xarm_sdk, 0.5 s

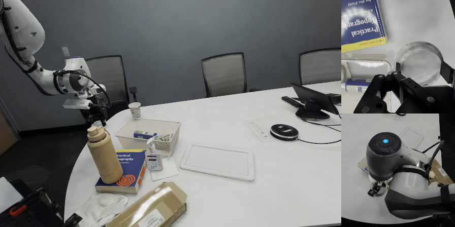R 569 255 192, 3 0 -100, -27 96 -1, 70. Camera 118 -541 634, 72 52 -46, 54 -84 -10
arm.set_servo_cartesian([569.3, 255.0, 191.7, -179.6, 1.8, -164.2])
arm.set_gripper_position(676)

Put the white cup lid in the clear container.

arm.set_servo_cartesian([670.1, 149.9, 179.2, -180.2, 0.4, -164.8])
arm.set_gripper_position(289)
